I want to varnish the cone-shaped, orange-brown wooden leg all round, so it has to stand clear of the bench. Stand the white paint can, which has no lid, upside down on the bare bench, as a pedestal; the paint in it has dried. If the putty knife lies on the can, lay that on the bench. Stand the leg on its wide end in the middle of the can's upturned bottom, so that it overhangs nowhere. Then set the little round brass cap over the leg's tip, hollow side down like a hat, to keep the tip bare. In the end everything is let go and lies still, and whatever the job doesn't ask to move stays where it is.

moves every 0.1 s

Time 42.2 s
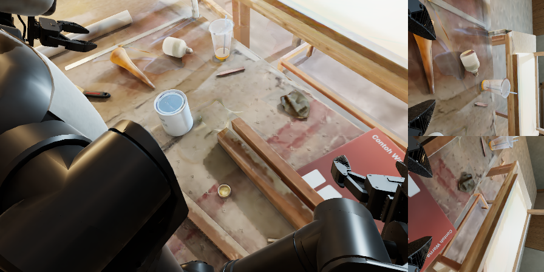C556 R567629320518556581598498479092e480625256 L390633445570558541551499414092e346622342

R495502503500499499500 L501501498501501500500
R490503506500497498500 L503502497502502501500
R476507514501493494494e477500484 L507506492505505501495
R466511520502490491494e467498478 L511509489508508502500
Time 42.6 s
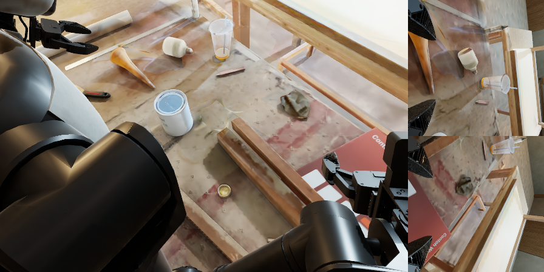C556 R562630324517554583599490486090e474625253 L393633443572557540545505411091e346622338

R452519523501487491489 L514514483510511502490e490495473
R446520528502486489491 L517517480511513503492e484491471
R443519530502485488488e463488469 L516521476512514504488
R442521528501485489492e472485465 L520520475513515504491
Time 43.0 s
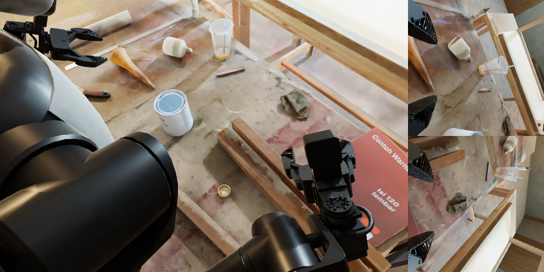C556 R541637336510548587596472505078e459622244 L400639436577553536526525407080e342619328

R442521528501484489489 L519521476512514503487e479486482
R442521530501484489492 L519521476513514503491e473483488
R444522530502485489488e497487475 L518523474513515505487
R443521530502485489491e507487472 L520522475512516505491
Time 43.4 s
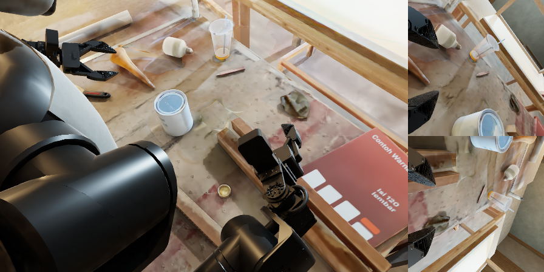C556 R519643349500544590585453523066e454617235 L409646426581550530505546411067e335615323

R441523527500483489488 L520519477513515504487e483489505
R441520529501483488492 L519519478514515504491e482489507
R444519530502485488488e519498491 L519521474513516505487
R443519531502485489491e526499493 L519519476513515504491
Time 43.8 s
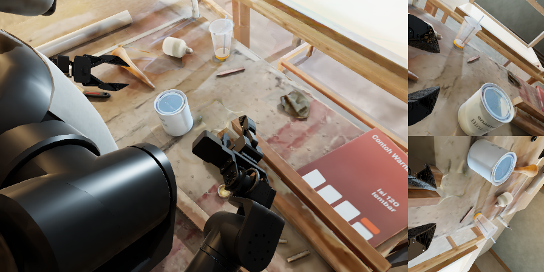C556 R497651361488544589568438539054e459616231 L417652417584549522483563425054e330612326

R441520529502483488488 L519518477513515504488
R442517531503483488492 L519518479513515504491
R450515528502486489490e522508513 L517514483511512503490
R455512526502488490493e523507513 L514511485509510502493
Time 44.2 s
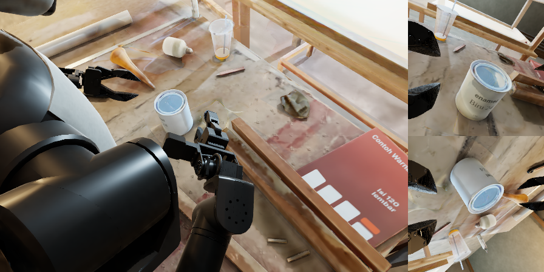C556 R475658372477544587546426549042e467618234 L424659409585550515466574442042e330612329

R467509517501490493494 L510507490506507501494e498499508
R478505512501494496500 L506505494504505501500
R492503506500497497500 L503503497502503501500
R496501502e506500501
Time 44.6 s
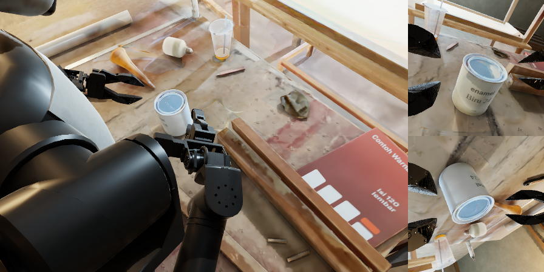C556 R468661376473545585538423552038e470620237 L426661407585551512462577448038e330612331

Re505499499
hold
hold
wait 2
R499502502 L502503499
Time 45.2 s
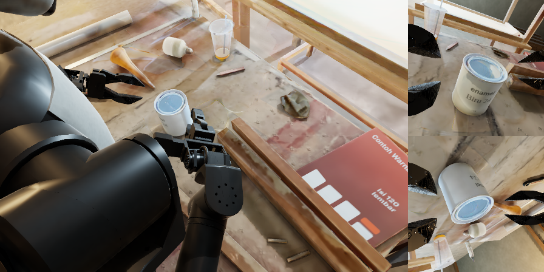C556 R468661376473545585538423552038e471620238 L426661407585551512462577448038e330612331

R499506503 L504506499
R498515507 L509513498
R496521511 L513519497
R495524513e511505513 L516523495
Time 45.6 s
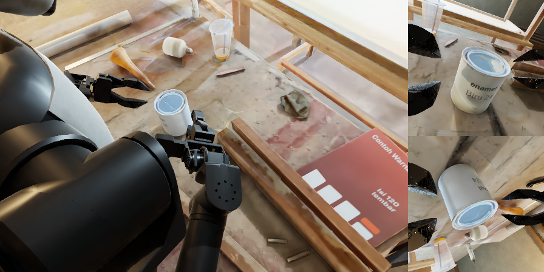C556 R467667380473545585538423552038e472621241 L430667406585551512461577449038e333614332

R495526514e514505515 L517524496
R495525512 L517521495
R495522511 L516519495
R494513509 L513512495
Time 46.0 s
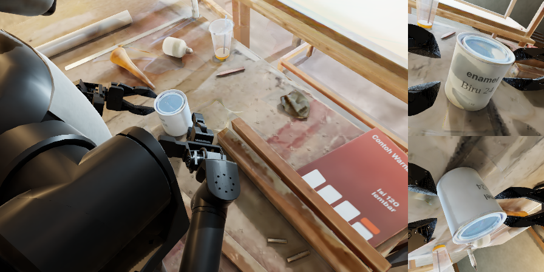C556 R465676385473545585538423552038e475623246 L436676405585551512461576448038e337617333

R493506507 L509505495
R494502505e508500503 L507501497e498499501
R495500504e510499501 L505500497e496498501
R496500502 L504499496
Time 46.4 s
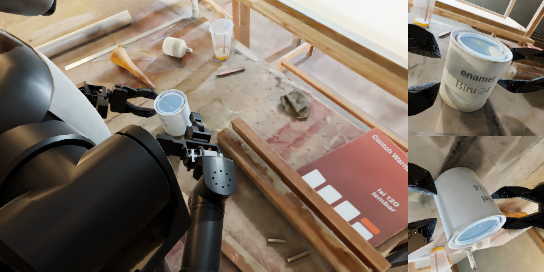C556 R463677386473545585538424552038e477624248 L439677403585551512462576448038e338617333

R495499502 L503499496
R497499502 L503499497
R496499502 L503500496
R495497503 L504499495
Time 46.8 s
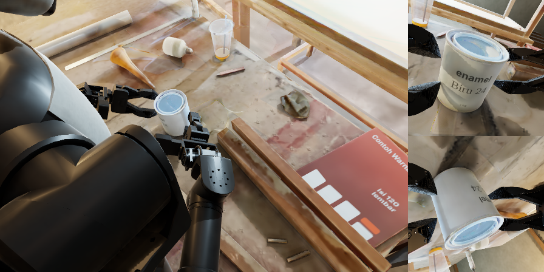C556 R462677387473545585537424553038e477624249 L440676403585551512462577448038e337617332

R493496503e506499500 L504498494
R491495503e507499500 L505497493e495497498
R488494503 L506496490e494496498
R488494502 L506496489
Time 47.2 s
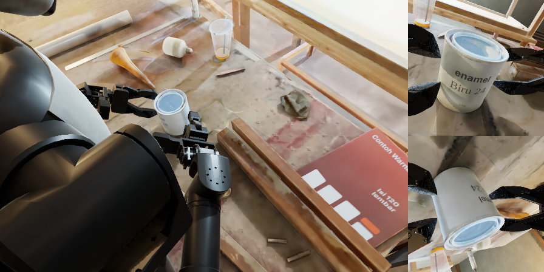C556 R462677387475547585537424553038e478623249 L440676403584552514462576448038e336617332

R487493502 L507496488
R487493502 L507497489
R487493502502499502500 L507497490
R487493502502498502500 L507497490
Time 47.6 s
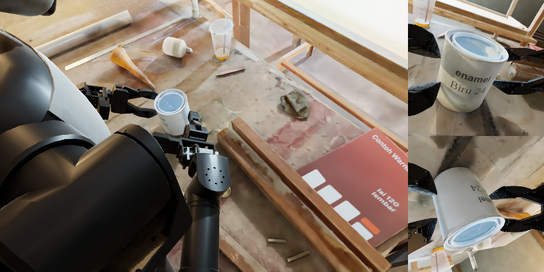C556 R462677387476547585537424553038e478623249 L440676403584552514462576448038e336616331

R487493502502498502500e502500501 L507497490
R487493502502498502500 L507497490
R487493502502498502500 L507497490
R487493502501498502500 L507497490
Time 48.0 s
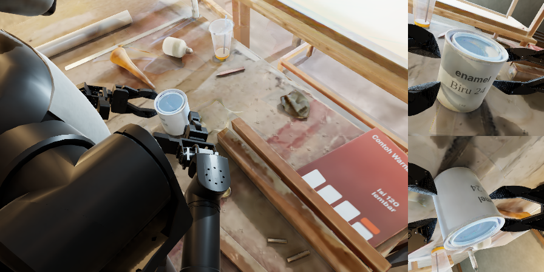C556 R462677387476546585538424552038e479623248 L440676403584552514462576448038e336616331

R487493502501498502500 L507497490
R487493503502498502500 L507497490
R487493503502498502500 L507497490
R487493502502498501500 L507497490
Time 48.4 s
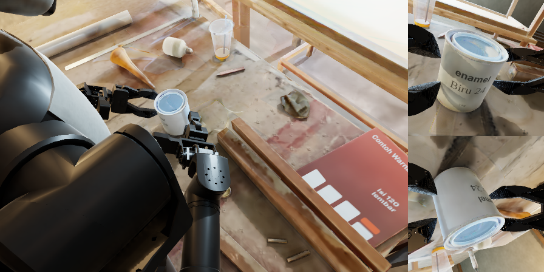C556 R462677387476546585538424552038e479623248 L440676403584552514462576448038e336616331

R487492502501497502500 L507496490
R487490502500497503500 L507494490498502499500
R487485502499498504500 L507489489496502500500
R488481503499498504500 L508484490495502501500
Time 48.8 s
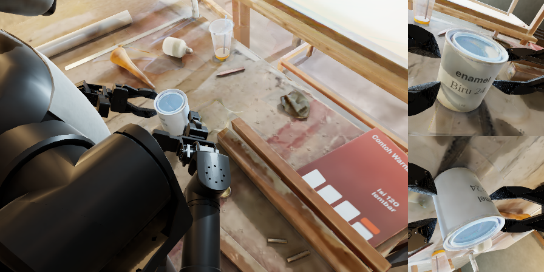C556 R462676387475549583539426555038e479623249 L439675402583555512460573445038e336616332

R488478505495498507500 L508482492492502503500
R488477505492499510500 L508482493489501505500
R489475508489499513500e504504516 L510481495486501508500
R491476508486499515500e507504523 L511482495483502510500e509506521
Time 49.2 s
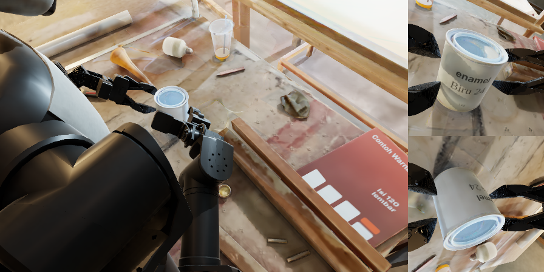C556 R462673386467561572549445568038e479624253 L439671401574567501451555432038e338618335

R492477509486498514500 L512483496483502510500e513507527
R491479509486499515500 L511485495483502510500
R493482509486499515500 L512488494482502510500
R494484510486499515500e516499536 L513489495482502510500
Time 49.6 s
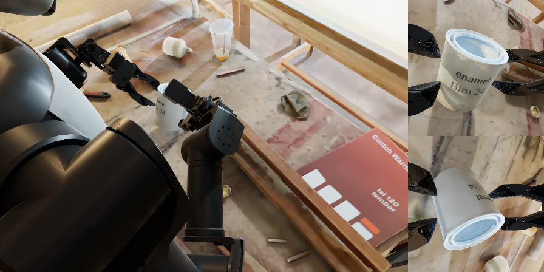C556 R461669387454570555558476578038e481626265 L439668402560578482445525421038e345620347

R494487510486499515500e522496538 L512492494481502510500
R493489509485498514500 L512494493480503510500
R493492509484499514500 L511497492480503511500e518491547
R493491510485499514500 L510498493481502511500e515486549
